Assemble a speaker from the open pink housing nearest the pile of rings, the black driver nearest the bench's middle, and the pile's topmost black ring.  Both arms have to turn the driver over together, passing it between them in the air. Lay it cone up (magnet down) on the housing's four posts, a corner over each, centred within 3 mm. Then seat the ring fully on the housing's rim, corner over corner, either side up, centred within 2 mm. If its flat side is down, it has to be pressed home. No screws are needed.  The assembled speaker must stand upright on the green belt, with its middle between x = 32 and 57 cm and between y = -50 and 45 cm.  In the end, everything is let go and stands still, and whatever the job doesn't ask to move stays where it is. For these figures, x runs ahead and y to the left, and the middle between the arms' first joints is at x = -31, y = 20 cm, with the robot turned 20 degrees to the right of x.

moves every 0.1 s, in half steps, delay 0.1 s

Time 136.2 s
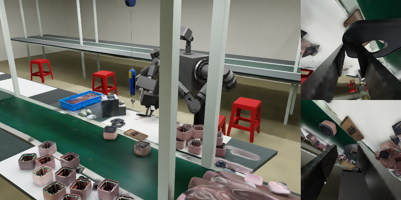C520 R491660683472577443594535501036e481643768 L501678656471595514405474481021e572645623

L497502476507490500490
L496504473507488500490
L498504474508488498490
L498502474507488500490
L498504474507488500490
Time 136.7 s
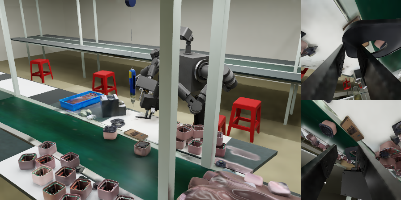C520 R491660683472577443594535501036e481643768 L500678651470594518407476471021e575646621

L496504473507488500490
L496504473507488500490
L498504474510488499490
L497502476510488499490
L498502474507488500490
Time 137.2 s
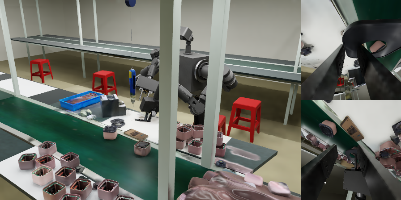C520 R491660683472577443594535501036e481643768 L499679643468592521411479459021e578648619

L496504473507488500490
L496504473507488500490
L498504474507488500490
L498504474507488500490
L496502473507488500490
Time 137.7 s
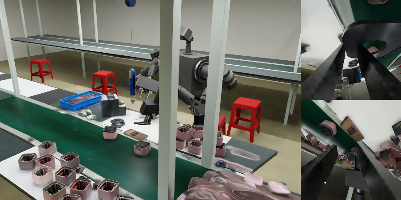C520 R491660683472577443594535501036e481643768 L498680636465591524417482447021e580649617

L496502473510488499490
L498504474510488499490
L498504474507488500490
L497504476507490500490
L498504474507490500490
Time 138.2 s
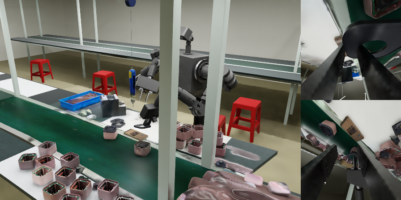C520 R491660683472577443594535501036e481643768 L498681629463589527423487437021e583649615

L497502472507488500490
L496502473509488501490
L496504473510488499490
L498504474508488498490
L498502474507488500490
